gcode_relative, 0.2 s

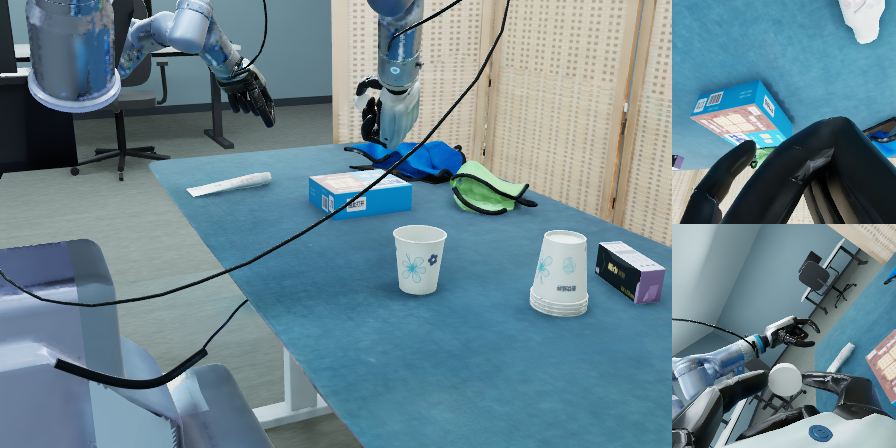R 433 1 230, -16 98 9, 52 16 -84, 26, tips 3 99 110, -8 123 142, -19 81 100, -37 87 96, -48 85 69. L 368 308 149, 55 -27 -79, 37 93 -6, 46, tips 2 92 120, 15 130 145, 23 81 93, 34 84 74, 48 88 61. Camera -38 -1046 403, 36 88 -31, 93 -37 0

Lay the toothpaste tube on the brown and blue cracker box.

T1 G91 G1 X0.0 Y0.0 Z0.0 A0.0 B0.0 C0.0 S20.6
T2 G91 G1 X-6.4 Y19.4 Z-16.5 A1.7 B4.7 C5.7 S52.5
